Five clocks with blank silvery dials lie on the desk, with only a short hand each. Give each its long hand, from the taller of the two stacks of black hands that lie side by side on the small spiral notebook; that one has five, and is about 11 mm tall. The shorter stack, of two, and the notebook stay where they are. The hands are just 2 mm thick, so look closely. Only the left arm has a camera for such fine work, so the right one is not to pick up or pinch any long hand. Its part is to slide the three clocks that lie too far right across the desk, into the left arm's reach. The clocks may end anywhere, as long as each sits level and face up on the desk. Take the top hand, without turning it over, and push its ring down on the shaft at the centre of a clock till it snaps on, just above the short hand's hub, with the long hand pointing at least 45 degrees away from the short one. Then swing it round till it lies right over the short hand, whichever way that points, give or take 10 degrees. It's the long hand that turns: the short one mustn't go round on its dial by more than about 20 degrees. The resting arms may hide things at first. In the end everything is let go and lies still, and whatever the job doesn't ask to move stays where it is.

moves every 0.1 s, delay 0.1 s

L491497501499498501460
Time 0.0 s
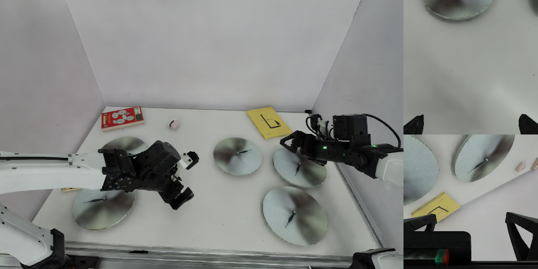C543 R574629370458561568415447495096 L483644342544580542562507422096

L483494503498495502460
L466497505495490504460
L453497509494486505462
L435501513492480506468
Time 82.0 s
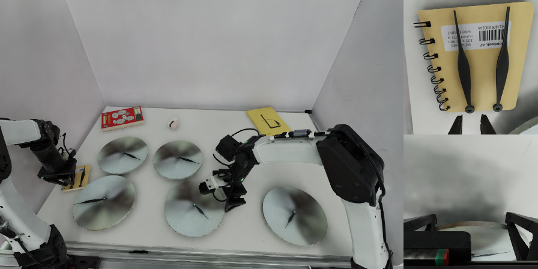C543 R513672343464592486531497405096 L379667356501600497599499516020

R467492487501515502500 L499503499
R468493488501514502500
R468493490501511501500
R471494495501509502500
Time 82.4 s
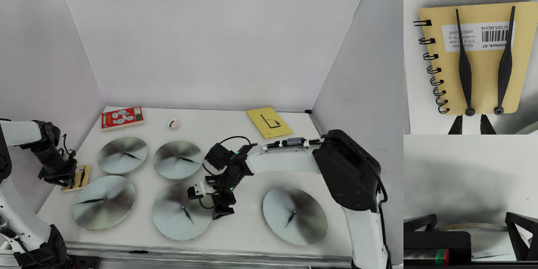C543 R505671338462592490520498402096 L378668356501600498599499517020

R473496499501507501500
R479501498500506500500
R485503497500504500500
R488502497500503500500
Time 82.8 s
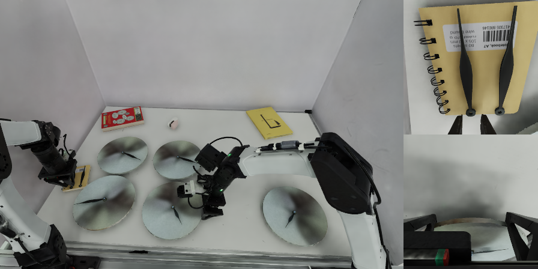C543 R498670338460591493514499401096 L378668355501600498599500517020

R489501497
R487501498
R487501497500501500500
R487501496
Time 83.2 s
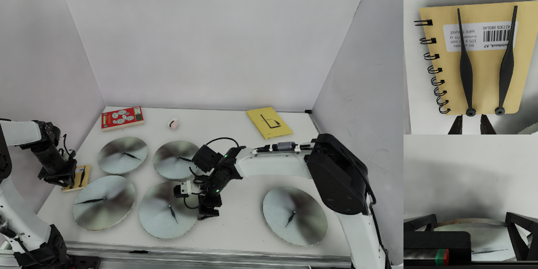C543 R495670338460591494512499401096 L378668355501600498599500517020

R491501496
R494502495
R498502495
R499503495
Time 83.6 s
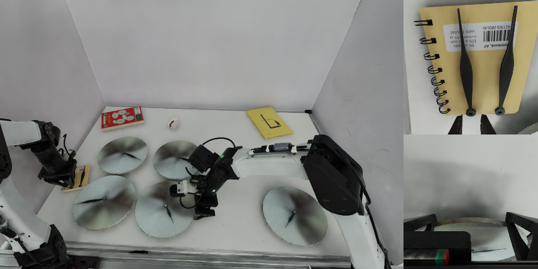C543 R493669339459591495511499401096 L378668355501600498599500517020

R499503495
R499503495
R499502496
R500502497
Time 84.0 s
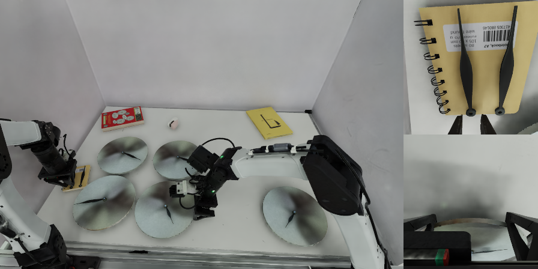C543 R492670338459591495511499401096 L378668355501600498599500517020

R501501498
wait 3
L500502499
L501507497
L501510496
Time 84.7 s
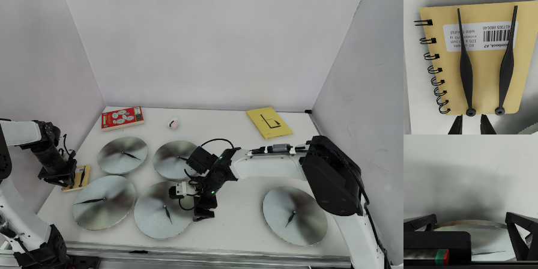C543 R492670337460591494512499401096 L378669355501600497599500517020

L501509497
L499505502
L498502504
L499501504
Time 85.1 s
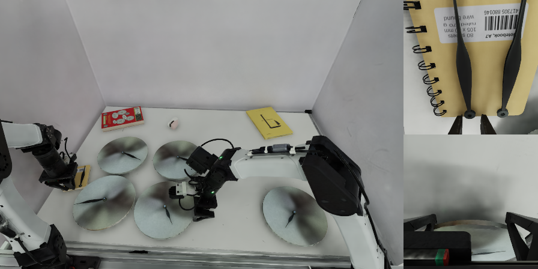C543 R492670337460591494512499401096 L379671354501600496599499517020

L499501503
L499501502
L499501502
hold
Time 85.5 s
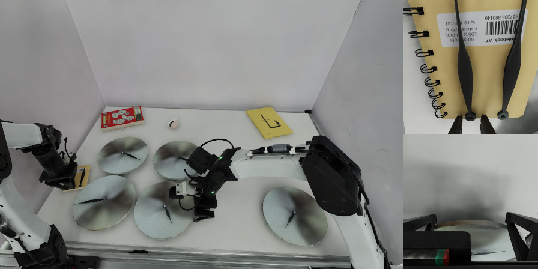C543 R492670337460591494512499401096 L379671354501600497599500517020

hold
hold
hold
hold
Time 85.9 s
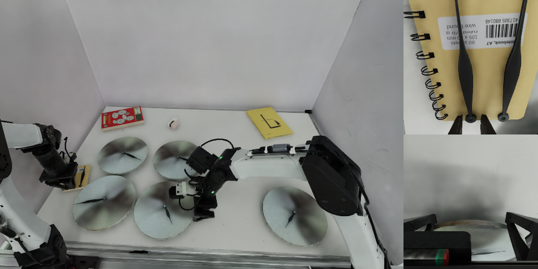C543 R492670337460591494512499401096 L379671354501600497599500517020

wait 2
L500500500500500500481
L500500500500500500481
L500500500500500500491
L500500500500500500493
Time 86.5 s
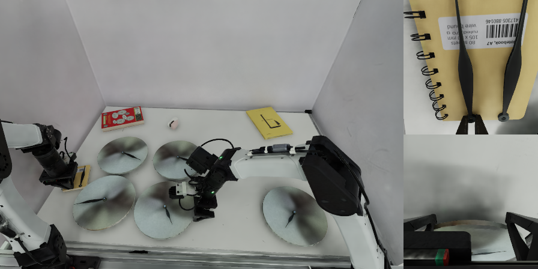C543 R493670337460592494512499401096 L379671354501600497599500517009

L500500500500500500493
L500500500500500500493
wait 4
R505490501 L500495500
R511480501 L500490500
R514466501 L500475500
R514452502 L500460501
R521440503502501502500 L511451500502507500493
R529436502502502502500 L522448499503514500493
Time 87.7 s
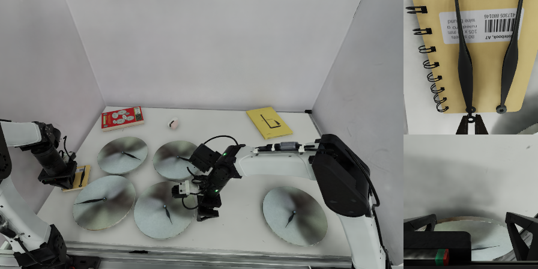C543 R497663336462592493511497401096 L378666355501600497599500517009

R548450499501505501500 L545462491503528499493
R566469495501506500500 L563477486501539499493
R581492490499508498500 L575490483501548499493
R583503490499508498500 L579498477499551499493
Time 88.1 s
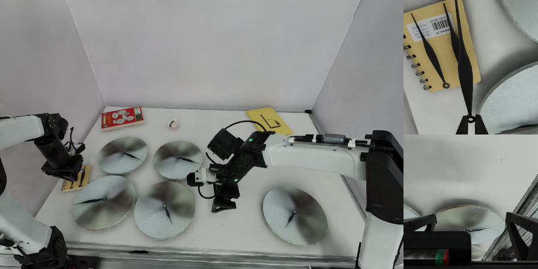C543 R515651335461592497504498400096 L394658353500600500599500485009

R578505492501507499500 L579501477500552500493
R573503495503507501500 L578502479501552499493
R571502496504506502500 L578501481502551499493
R572503496503506502500 L577499483503551498493
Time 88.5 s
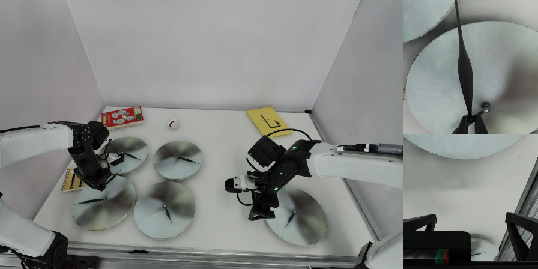C543 R542654331465594500493497400096 L419660345499600497576498435009

R573504495503505502500 L578498486504551498493
R574506492502504501500 L578499487503551498493
R576508488500503500500 L580497491504550497493
R576509485499502499500 L581495494505549496493
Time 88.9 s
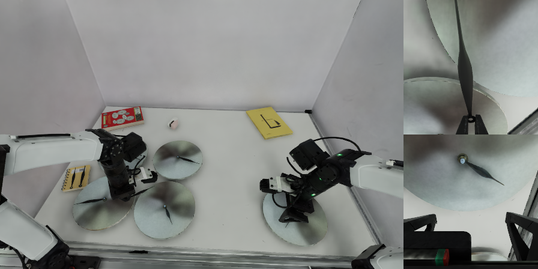C543 R567656331464593508480501402096 L441662338498600496532497405009

R575510483498501499500 L574493495505545495493
R573511480498500499500 L566493495504540496493
R563509480498498500500 L551493497503532496493
R554507480498496501500 L540493499503525497493
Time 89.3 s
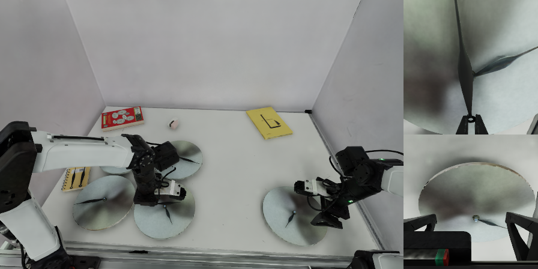C543 R593659329468594513467502406096 L461662335499600499490499401009

R538504483498493501500 L526492500502516497493
R527503485497492502500 L517492501502510497493
R512501490498492503500 L511492501502505497493
R504498494498493502500 L510492501502504497493
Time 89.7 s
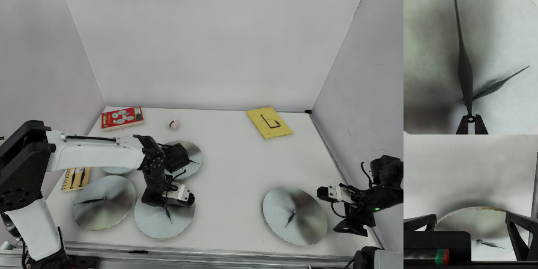C543 R605661325468594512468501405096 L465663336500600499479499402009

R499496498499495502500 L510492501502503498493
R498496499499497502500 L510492501502503497493
R499496499498498502500 L509492501502502498493
R499496499498499502500 L506495500
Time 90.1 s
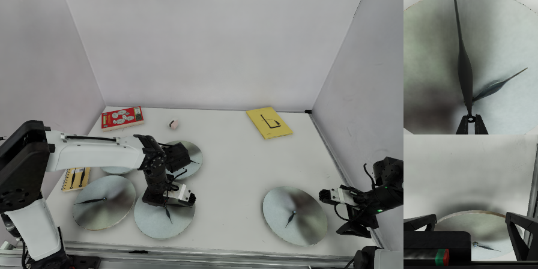C543 R605661325468594511472501404096 L467662336501600500477501403009

R499496499 L503496500
R499497500 L500498500
R499498500
hold
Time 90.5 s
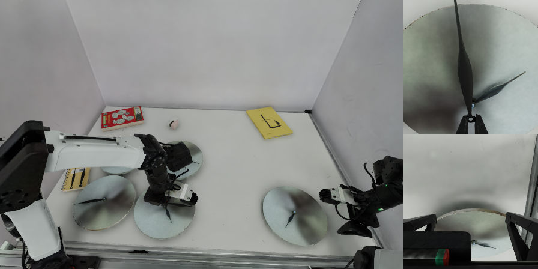C543 R605660325467594509473500404096 L468661336502600501476502403009

hold
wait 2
L498500501500499501493
L496500502501498502493
L496501501
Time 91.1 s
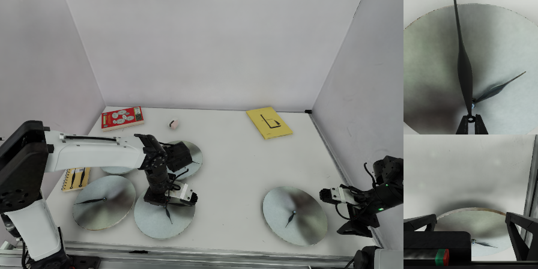C543 R604660324466594509472499404096 L468661336501600502476502403009

L497502500
L497504499499499502493
L497506499498499502493
L497508498498499503493
